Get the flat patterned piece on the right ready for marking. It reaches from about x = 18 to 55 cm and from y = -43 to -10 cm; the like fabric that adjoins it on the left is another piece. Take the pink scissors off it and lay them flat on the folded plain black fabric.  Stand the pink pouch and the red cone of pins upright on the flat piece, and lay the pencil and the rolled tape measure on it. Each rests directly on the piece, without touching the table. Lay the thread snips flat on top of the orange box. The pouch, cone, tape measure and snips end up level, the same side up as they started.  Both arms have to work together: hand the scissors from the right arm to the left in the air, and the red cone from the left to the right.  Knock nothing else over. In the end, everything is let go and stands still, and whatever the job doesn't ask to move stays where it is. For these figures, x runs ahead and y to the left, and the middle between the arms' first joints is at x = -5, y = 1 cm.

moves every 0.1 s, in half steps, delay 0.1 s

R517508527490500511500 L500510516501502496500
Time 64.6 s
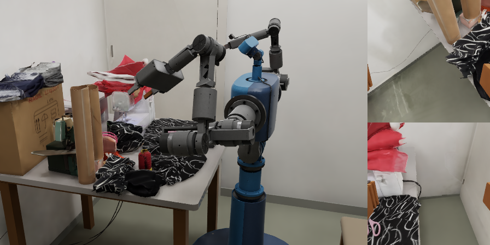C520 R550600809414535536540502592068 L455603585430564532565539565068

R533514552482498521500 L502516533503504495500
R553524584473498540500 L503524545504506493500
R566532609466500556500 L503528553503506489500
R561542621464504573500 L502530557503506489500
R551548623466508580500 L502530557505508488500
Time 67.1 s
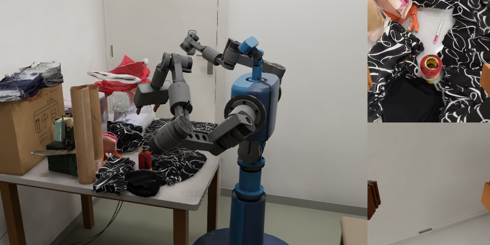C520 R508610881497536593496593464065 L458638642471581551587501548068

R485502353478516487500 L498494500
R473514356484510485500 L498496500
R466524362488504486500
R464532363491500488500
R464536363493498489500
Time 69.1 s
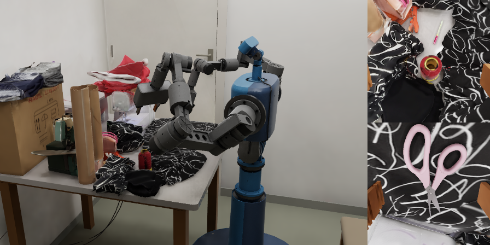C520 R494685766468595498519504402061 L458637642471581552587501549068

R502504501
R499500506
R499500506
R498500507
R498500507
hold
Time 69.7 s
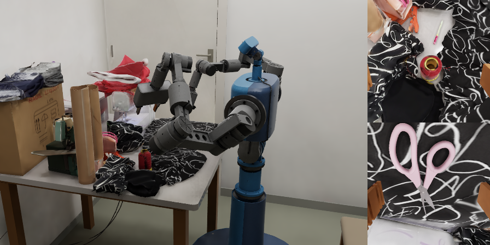C520 R494686765466594494517500401061 L458637642471581552587501549068

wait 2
R485512499
R471526501
R446548499500502500495
R428564499502504500495
R439570494
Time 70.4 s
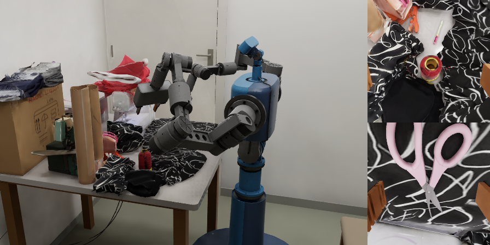C520 R486693766466594496514500401057 L458637642471581552587501549068

R453566493
R474550496
R491536496
R498522499
R500512500
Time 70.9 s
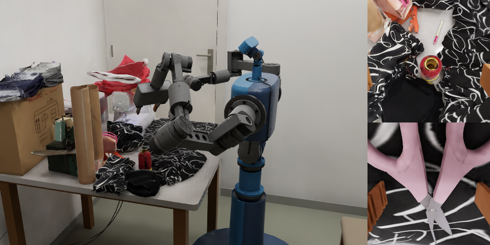C520 R477706765466594496514501401057 L458637642471581552587501549068

R500504500500502500460
R500500500500502500460
R500500502500500500467
R500500500500500500471
R500500500500500500471
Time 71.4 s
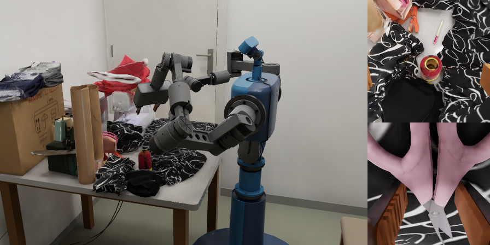C520 R477707764466594496513501401030 L458637642471581552587501549068

R500500500500500500471
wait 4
R500482500 L505506513502506500500
R500462500 L512512526502512500500
R505436486500492500490 L521524551502520500493
R508418473500484500490 L528532571502528500493
R516424447500470502490 L535538584502534500491
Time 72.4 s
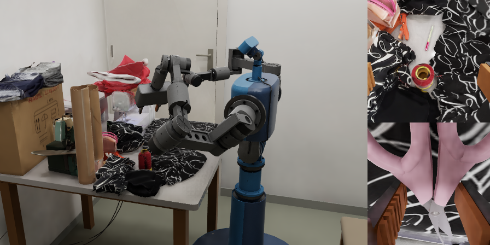C520 R478698763467594495517500401030 L460640650476579556592500539064

R525438424499456502490 L539542591502538500493
R529446417498452500490 L542544595502538500491
R527446417500454500490 L540544595502538500492
R529446415500454500490 L540544597502540500490
R529448415500452500490 L542544595502538500492
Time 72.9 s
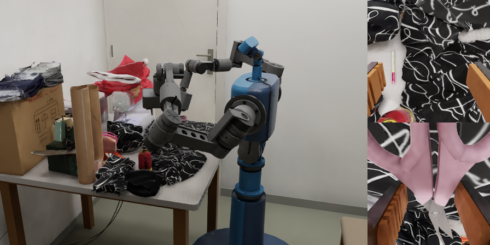C520 R485682743471594482555500417030 L470651674497578562600500504048

R521452410500452500490 L540542587502534500492
R514454406500454500490 L536538580502532500494
R496470408500460500490 L526528557502524500500
R479484413500466500490 L518520539501514498500
R477494431500476498490 L509508518500506498500
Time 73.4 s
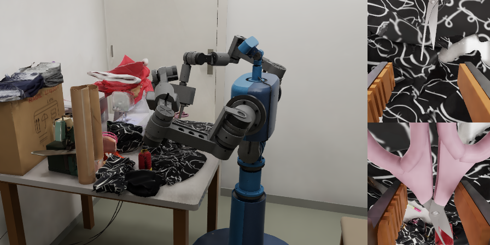C520 R487672720481594472584501446030 L478660694515577562597501476039

R482498451500486498490 L503502505
R492500477500494500490
R500502492
hold
hold
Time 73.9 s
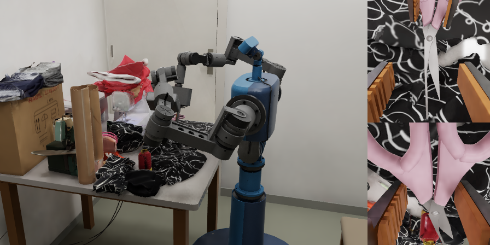C520 R484671712484594470589500454030 L479661695517577562597500475039

hold
L504514509500500500495
L509526520500498502495
L511538530500496502500
L514544534500496500500
L513540530500496500495
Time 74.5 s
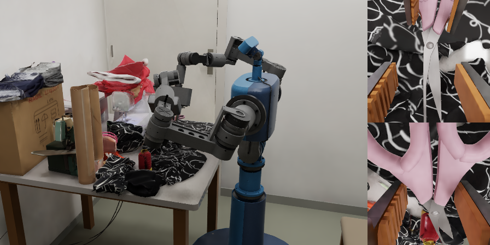C520 R484671712484594470589500454030 L480666700515577563597500477035

L512534526500498500495
L508518515500500500468
L503504503500500500469
L500500500500498500488
L500500500500498500488
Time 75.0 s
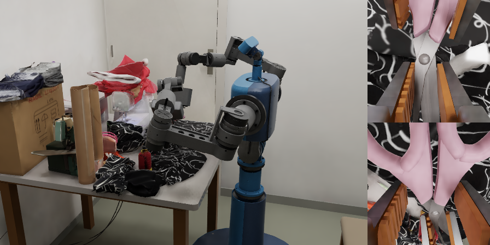C520 R484671711484594470589500455030 L483672704514577562597501477013

L500500500500498498488
hold
hold
R500500500500500500521
R500500500500500500522
R500500500500498500514
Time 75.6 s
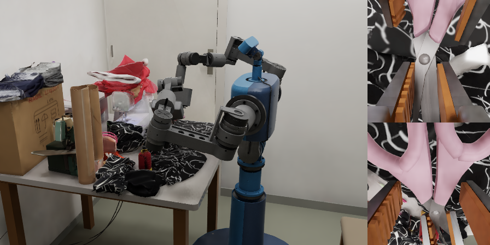C520 R484671711484594470589500454044 L483672704514577562598500479013

hold
hold
hold
R504480507
R505460513
R516444531497506503500 L493500481
